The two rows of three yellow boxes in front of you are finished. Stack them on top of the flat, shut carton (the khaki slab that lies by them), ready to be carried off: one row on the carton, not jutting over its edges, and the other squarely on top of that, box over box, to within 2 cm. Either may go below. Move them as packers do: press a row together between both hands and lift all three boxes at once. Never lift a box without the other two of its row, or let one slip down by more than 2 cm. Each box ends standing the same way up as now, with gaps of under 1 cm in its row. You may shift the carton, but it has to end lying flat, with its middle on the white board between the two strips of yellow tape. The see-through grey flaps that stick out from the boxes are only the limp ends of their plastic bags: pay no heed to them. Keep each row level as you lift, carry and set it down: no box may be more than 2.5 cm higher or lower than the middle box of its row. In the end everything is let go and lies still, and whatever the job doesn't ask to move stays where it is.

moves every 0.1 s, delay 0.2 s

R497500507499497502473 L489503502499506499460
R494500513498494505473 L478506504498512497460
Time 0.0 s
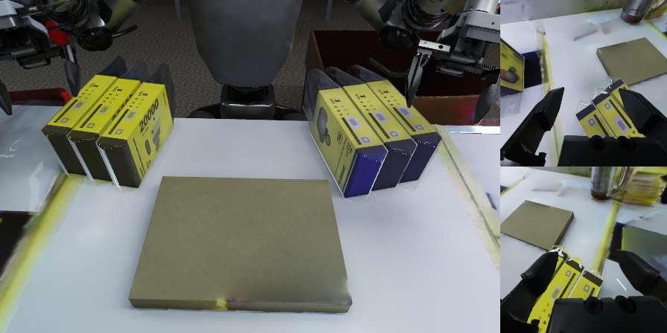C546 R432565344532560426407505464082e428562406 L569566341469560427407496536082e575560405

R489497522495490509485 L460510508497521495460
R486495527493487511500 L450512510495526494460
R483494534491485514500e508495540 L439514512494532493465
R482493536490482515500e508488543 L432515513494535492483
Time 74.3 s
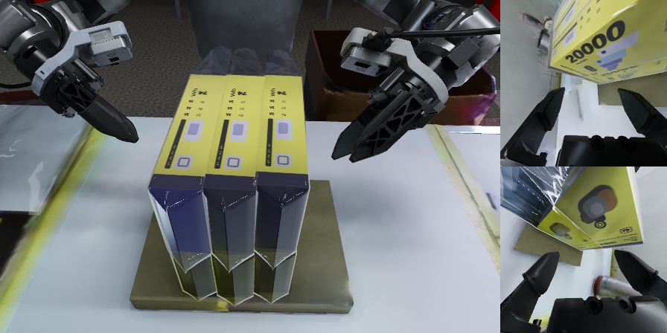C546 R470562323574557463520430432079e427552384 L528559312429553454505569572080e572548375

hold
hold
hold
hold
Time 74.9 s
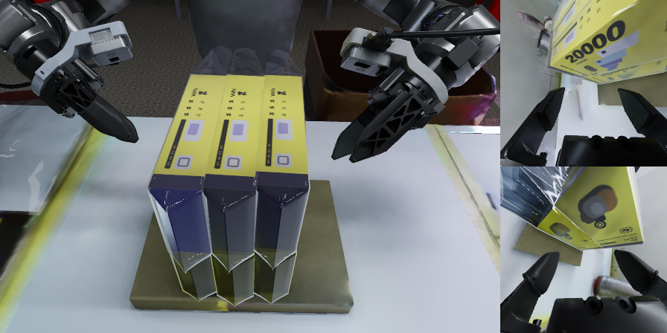C546 R470562323573557463520430432079e427552384 L528559312429553454504569572080e572548375

done
